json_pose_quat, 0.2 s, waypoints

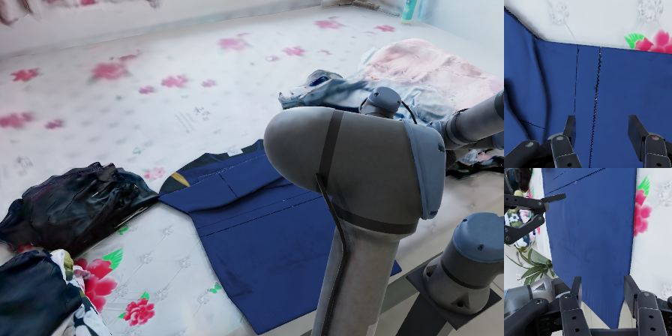R 269 -349 110, 6 86 -51, -3 -51 -86, 43. L 400 -228 110, 24 10 -97, -97 -1 -24, 52. Camera -208 392 866, 66 -36 -66, -47 -88 0
{"right": {"position": [0.269, -0.349, 0.110], "rotation": [0.494, -0.869, 0.028, -0.016], "gripper": 0.043}, "left": {"position": [0.400, -0.228, 0.110], "rotation": [0.119, -0.709, 0.693, -0.053], "gripper": 0.052}}

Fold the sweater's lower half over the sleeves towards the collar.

{"right": {"position": [0.270, -0.349, 0.111], "rotation": [0.493, -0.869, 0.030, -0.016], "gripper": 0.042}, "left": {"position": [0.323, -0.194, 0.106], "rotation": [0.141, -0.694, 0.701, -0.085]}}
